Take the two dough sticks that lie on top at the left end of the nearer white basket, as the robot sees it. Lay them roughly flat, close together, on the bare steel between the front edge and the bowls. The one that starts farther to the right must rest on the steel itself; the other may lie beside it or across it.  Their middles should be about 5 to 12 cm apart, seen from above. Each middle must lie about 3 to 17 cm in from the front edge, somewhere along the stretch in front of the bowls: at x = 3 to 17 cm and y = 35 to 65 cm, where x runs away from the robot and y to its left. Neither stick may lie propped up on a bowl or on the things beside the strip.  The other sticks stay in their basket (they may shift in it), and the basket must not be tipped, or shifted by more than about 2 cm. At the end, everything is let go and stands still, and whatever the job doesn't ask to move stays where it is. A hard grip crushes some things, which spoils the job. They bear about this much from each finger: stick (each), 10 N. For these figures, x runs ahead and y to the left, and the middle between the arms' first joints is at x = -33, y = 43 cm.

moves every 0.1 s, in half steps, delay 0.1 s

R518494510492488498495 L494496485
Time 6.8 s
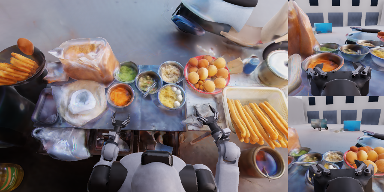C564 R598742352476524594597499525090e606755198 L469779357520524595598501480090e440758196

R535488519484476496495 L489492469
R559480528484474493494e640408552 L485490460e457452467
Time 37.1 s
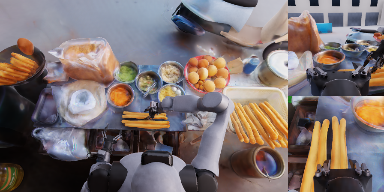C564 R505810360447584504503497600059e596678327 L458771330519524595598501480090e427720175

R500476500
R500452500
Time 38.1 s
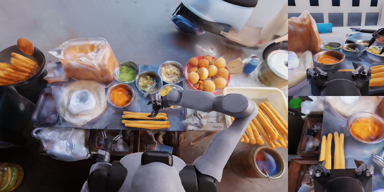C564 R510776358446584505503496600090e606655314 L458771330519524595598501480090e427720175

R500502496
hold
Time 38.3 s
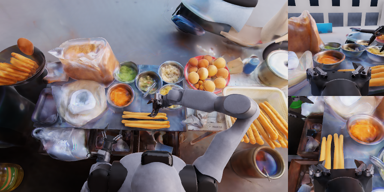C564 R510775358446584505503496600090e607654313 L458771330519524595598501480090e427720175

hold
hold
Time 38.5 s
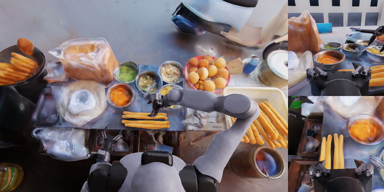C564 R510775357446584505503496600090e607654313 L458771330519524595598501480090e427720175

hold
hold
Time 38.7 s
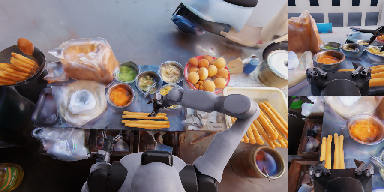C564 R510775357446584505503496600090e607654313 L458771330519524595598501480090e427720175

hold
hold
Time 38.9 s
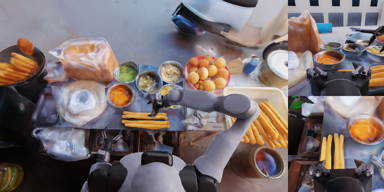C564 R510775357446584505503496600090e607654313 L458771330519524595598501480090e427720175

hold
hold
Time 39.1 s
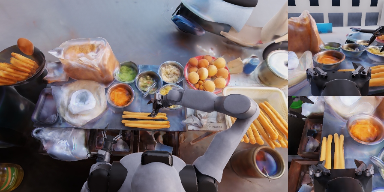C564 R510775357446584504503497600090e607654313 L458771330519524595598501480090e427720175

hold
hold
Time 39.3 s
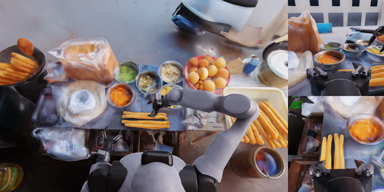C564 R510775357446584505503497600090e607654313 L458771330519524595598501480090e427720175

hold
hold
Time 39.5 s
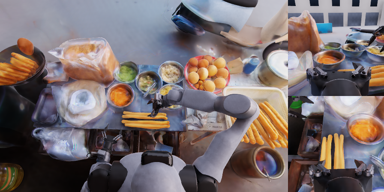C564 R510775357446584505503497600090e607654313 L458771330519524595598501480090e427720175

done
